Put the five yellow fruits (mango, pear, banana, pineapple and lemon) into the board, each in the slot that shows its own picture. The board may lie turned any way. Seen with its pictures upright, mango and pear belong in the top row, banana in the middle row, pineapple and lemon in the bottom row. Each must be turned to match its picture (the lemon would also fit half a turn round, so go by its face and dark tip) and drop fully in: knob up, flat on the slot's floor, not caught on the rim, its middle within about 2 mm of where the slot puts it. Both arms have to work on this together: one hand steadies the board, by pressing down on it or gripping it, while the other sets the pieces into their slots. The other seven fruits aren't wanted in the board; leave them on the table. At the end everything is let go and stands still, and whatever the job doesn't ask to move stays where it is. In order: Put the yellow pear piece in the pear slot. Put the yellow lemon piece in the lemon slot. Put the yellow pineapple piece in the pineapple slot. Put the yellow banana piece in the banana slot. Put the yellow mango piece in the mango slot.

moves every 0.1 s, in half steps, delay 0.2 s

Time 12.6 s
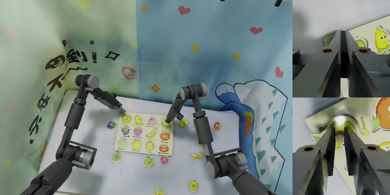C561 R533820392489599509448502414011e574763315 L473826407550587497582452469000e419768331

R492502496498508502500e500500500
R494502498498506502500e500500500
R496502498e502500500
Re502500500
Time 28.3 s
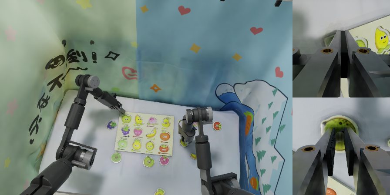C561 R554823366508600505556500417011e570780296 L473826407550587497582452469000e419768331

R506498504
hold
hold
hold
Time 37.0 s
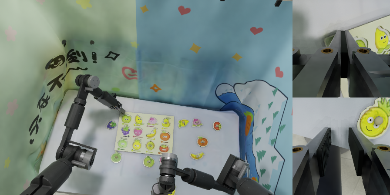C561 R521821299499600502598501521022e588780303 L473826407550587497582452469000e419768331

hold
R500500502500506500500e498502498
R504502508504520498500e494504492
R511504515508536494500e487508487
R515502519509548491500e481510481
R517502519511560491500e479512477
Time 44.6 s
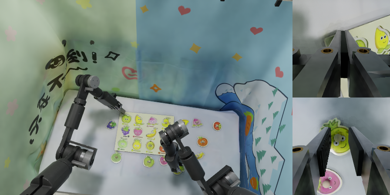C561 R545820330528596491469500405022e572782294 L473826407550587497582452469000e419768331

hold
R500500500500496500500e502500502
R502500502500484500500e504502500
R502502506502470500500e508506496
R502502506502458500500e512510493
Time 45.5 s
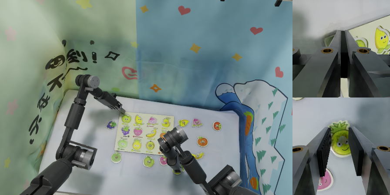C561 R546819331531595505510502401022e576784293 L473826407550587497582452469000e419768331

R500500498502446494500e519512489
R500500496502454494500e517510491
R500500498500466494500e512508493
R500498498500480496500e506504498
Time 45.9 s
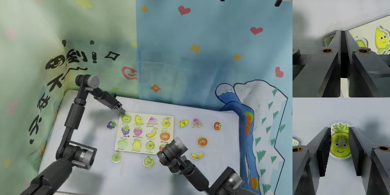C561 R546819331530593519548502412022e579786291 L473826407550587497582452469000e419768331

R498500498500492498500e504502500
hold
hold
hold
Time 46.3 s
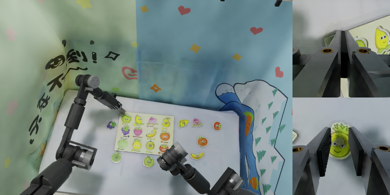C561 R546819331530593521555501417022e581787290 L473826407550587497582452469000e419768331

hold
R500516500e506506492
R500546498e513518475
R502556494500502500500e514520471
R504532492e509512483
R502508496
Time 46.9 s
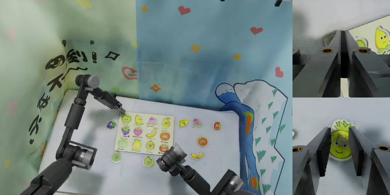C561 R545826331530593522555502417022e582789288 L473826407550587497582452469000e419768331

hold
hold
hold
R500500500500500500485
R500500500500500500485
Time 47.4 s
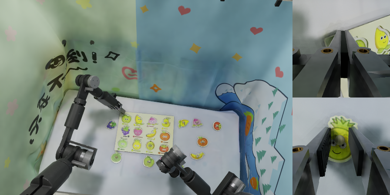C561 R545827331530593522555502417022e583790286 L473826407550587497582452469000e419768331

R500500500500500500490
hold
hold
hold
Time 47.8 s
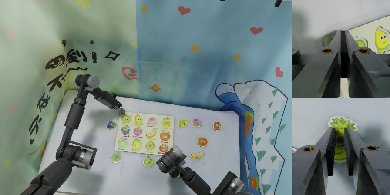C561 R545827331530593522555502417011e582789287 L473826407550587497582452469000e419768331

R500460500
R500420500
R494442506
R494482506e501488522
Re507494514
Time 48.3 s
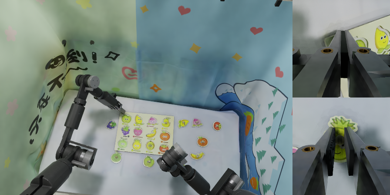C561 R546817331531593522554502416011e581787290 L473826407550587497582452469000e419768331

R502498504
hold
hold
hold
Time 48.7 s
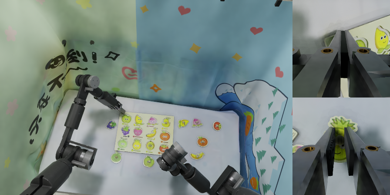C561 R545817330530593521555501417011e581785293 L473826407550587497582452469000e419768331

R493500508500494500500e500496506
R468502530500478500500e497488516
R439504556500456500500e492476531
R412502573500440500500e491466545
R393502581500432500500e487456553
R379502582500426500500e483448557
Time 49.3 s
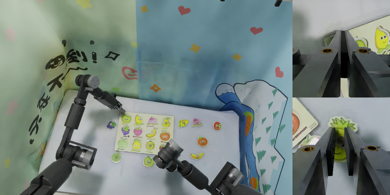C561 R534819340522593528577501437011e580781298 L473826407550587497582452469000e419768331

R376502576500426500500e483442557
R384500565502432500500e483440553
R395498556502440500500e485444547
R415496545502450498500e484448539
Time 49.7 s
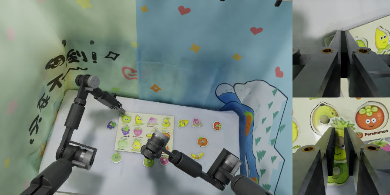C561 R507820355503593536599502487011e577771308 L473826407550587497582452469000e419768331

R436494534504464500500e490460529
R463494520504480500500e495476516
R489498509500492500500e498490506
hold
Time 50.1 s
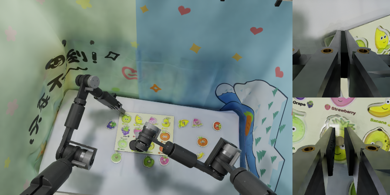C561 R493820362493593537599501515011e575763314 L473826407550587497582452469000e419768331

hold
hold
hold
R500510502e500502498
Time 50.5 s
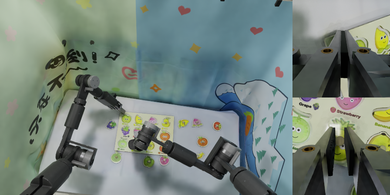C561 R493819362493593536599501516011e575763314 L473826407550587497582452469000e419768331

R502530506e502508494
R502534506e502510494
R504520502e500504496
R502504500
hold
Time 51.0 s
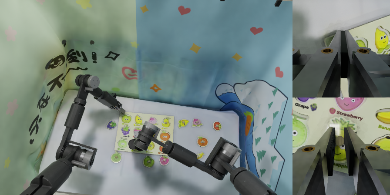C561 R493823364492593537599502516011e575764314 L473826407550587497582452469000e419768331

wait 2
R500506500e498502498
R502514498500502500500e502506496
R502516496e502508496
R502510498e502504498
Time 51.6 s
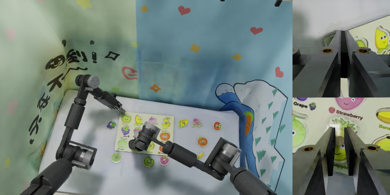C561 R493824363492593537599502516011e575764314 L473826407550587497582452469000e419768331

hold
hold
hold
hold
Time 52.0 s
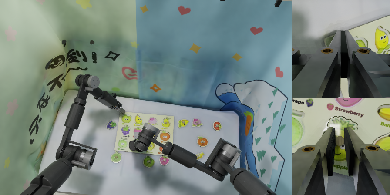C561 R493826363493593537599501516011e575765313 L473826407550587497582452469000e419768331

R500500500500500500513
R500500500500500500513
R500500500500500500511
hold
hold
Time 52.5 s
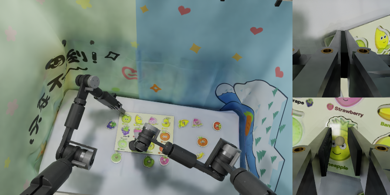C561 R493826363493593537599501516022e575765313 L473826407550587497582452469000e419768331

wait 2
R500470500
R500440500
R496454504
R496484504
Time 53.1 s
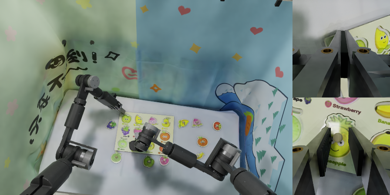C561 R494821363494593536599501515022e575764314 L473826407550587497582452469000e419768331

hold
hold
hold
R504500500500502500500e502504498
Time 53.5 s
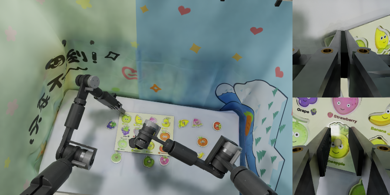C561 R494819364493593537599501515022e575763315 L473826407550587497582452469000e419768331

R514502503504506500500e504512492
R530506506506512498500e505524484
R547508507508518496500e507534476
R560510506510526495500e510542467
R574510503512532497500e512550459
R588508499514536497500e515556451
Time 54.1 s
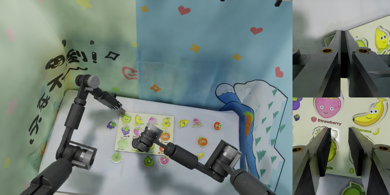C561 R503819366501590544600498501022e576769310 L473826407550587497582452469000e419768331

R604508492514540495500e515558445
R613508483512544495500e514556439
R621506475512548497500e514554435
R626504464514550497500e514552433
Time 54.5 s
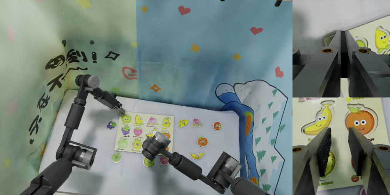C561 R525819366519584551596496471022e579779300 L473826407550587497582452469000e419768331

R625504452512552495500e514548433
R621504445510550495500e512540435
R611502441510546497500e512536437
R599502440510540497500e513530443
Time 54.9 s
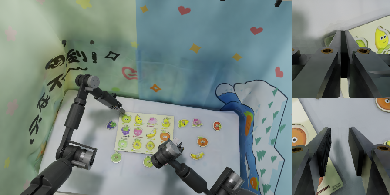C561 R551819358540578548578498437022e581788287 L473826407550587497582452469000e419768331

R581502445506534498500e509524453
R559502456504526498500e506516466
R534500474502514498500e503508480
R511502489e502504492
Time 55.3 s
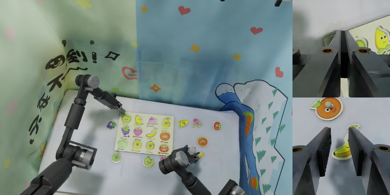C561 R569818348553575540559501419022e583793278 L473826407550587497582452469000e419768331

hold
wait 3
R502516500e504504492
R500546500e511510477
R502554496e512512473
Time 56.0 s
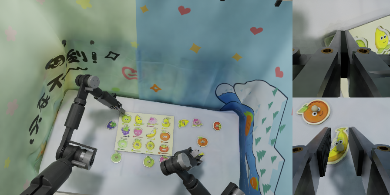C561 R570819346554574539557502418022e584795275 L473826407550587497582452469000e419768331

R504530494e507508484
R502508496
hold
hold
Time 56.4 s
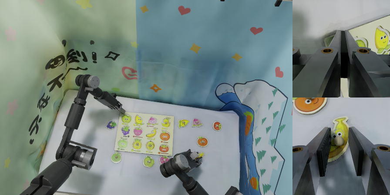C561 R571826346554574539557501418022e585796273 L473826407550587497582452469000e419768331

hold
R500500500500500500485
R500500500500500500485
R500500500500500500490
hold
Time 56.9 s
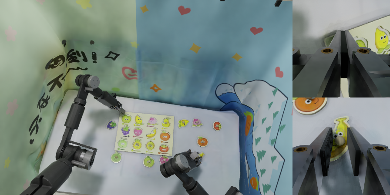C561 R571826346554574539557501418011e585796273 L473826407550587497582452469000e419768331

hold
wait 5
R500484500e503496512
R500456500e502490532
R500450500e502488536
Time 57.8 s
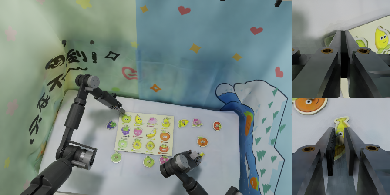C561 R571826345554575538557500418011e585796274 L473826407550587497582452469000e419768331

R498470506e501492522
R498492504
hold
hold
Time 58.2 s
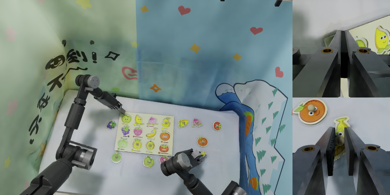C561 R571819345555574538557501418011e585794278 L473826407550587497582452469000e419768331

hold
R483500513500494500500e496496508
R439500548500478500500e488484529
R385498585502462502500e473468556
R342496604504450500500e462452574
R322496603504446500500e457438583
